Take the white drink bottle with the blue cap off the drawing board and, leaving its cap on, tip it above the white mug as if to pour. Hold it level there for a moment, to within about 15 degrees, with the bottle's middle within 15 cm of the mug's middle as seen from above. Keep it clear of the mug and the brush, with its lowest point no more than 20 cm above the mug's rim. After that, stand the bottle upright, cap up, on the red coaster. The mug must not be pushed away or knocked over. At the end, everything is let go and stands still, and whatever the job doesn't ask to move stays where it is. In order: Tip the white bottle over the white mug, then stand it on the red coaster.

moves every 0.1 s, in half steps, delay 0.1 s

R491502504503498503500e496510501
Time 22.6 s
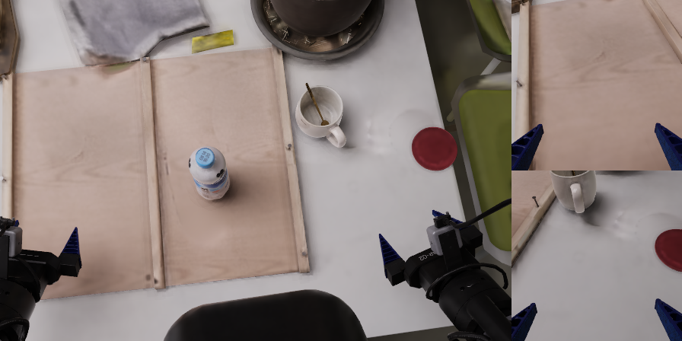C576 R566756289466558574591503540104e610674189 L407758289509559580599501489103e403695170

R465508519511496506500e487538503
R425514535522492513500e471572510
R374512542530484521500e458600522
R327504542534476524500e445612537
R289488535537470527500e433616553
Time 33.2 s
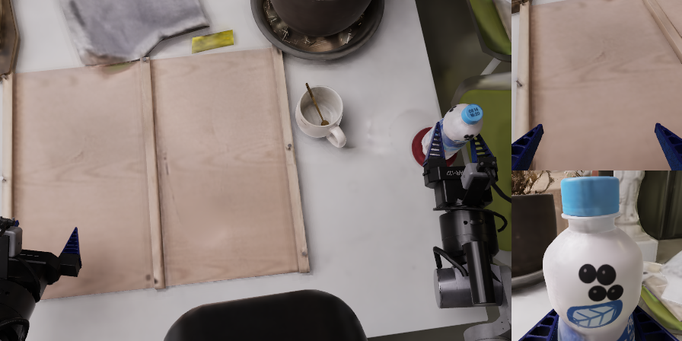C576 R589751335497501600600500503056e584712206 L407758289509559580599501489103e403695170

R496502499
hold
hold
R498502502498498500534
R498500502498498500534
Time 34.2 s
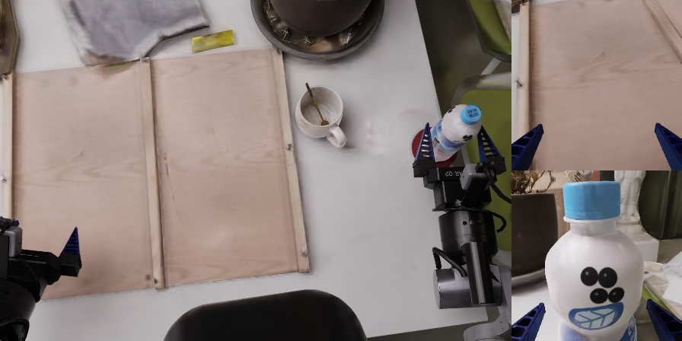C576 R588751335497501600600500503089e584712205 L407758289509559580599501489103e403695170

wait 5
R501500486e501496488
R503500447e501486457
R507498405e498470424
R507496385e496460407
R503490394e494458417
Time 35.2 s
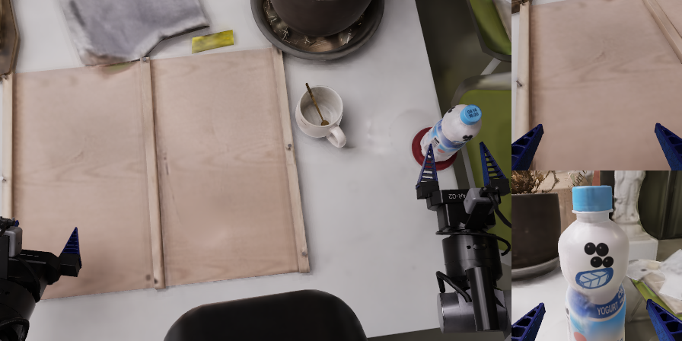C576 R589751322496501600600499504089e584709197 L407758289509559580599501489103e403695170

R499488428e494468443
R499492469e497484475
R497496493
hold
hold
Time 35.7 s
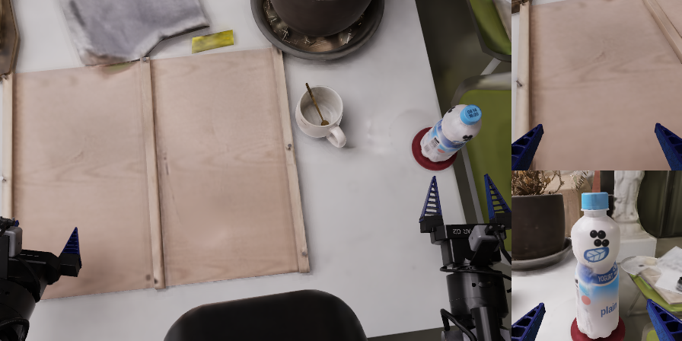C576 R589749310496501600600499504089e584703186 L407758289509559580599501489103e403695170

hold
hold
hold
hold
hold
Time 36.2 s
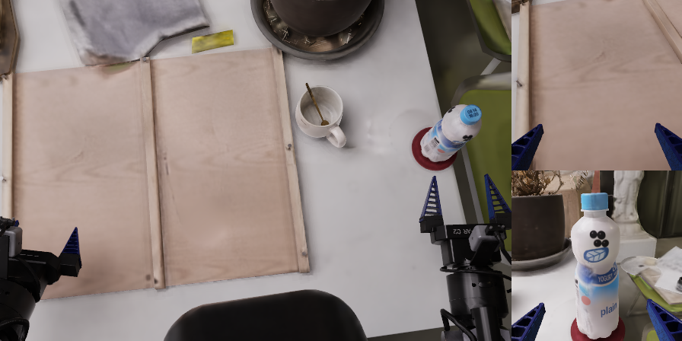C576 R589749310496501600600500504089e584703186 L407758289509559580599501489103e403695170

hold
hold
hold
hold
hold
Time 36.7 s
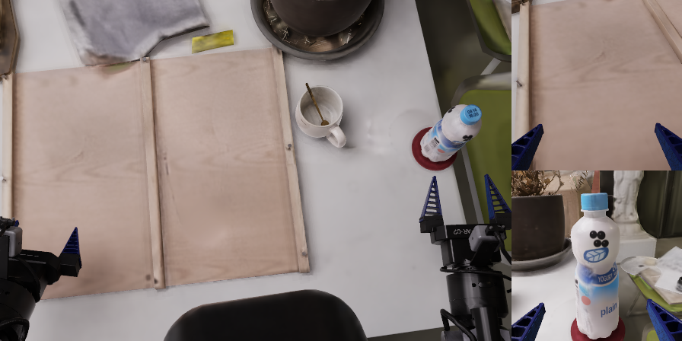C576 R589749310496501600600500504089e584703186 L407758289509559580599501489103e403695170

done
